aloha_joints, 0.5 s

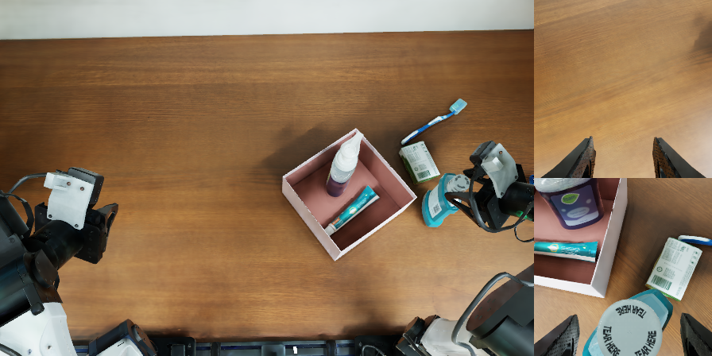R joints -43 90 65 -65 -45 -87, 283 -344 160, 49 52 -70, 72 -70 -1, 60. L joints 31 48 55 -62 35 40, 224 272 250, 70 -24 -68, -32 -95 0, 35. Camera -1 7 920, 37 0 -93, -1 -100 -1
[0.547, 0.833, 0.959, -1.077, 0.610, 0.707, 0.35, -0.745, 1.573, 1.137, -1.129, -0.788, -1.522, 0.61]

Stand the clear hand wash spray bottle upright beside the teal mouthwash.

[0.547, 0.833, 0.959, -1.077, 0.610, 0.707, 0.36, -0.611, 1.238, 1.026, -0.971, -0.707, -0.985, 0.82]
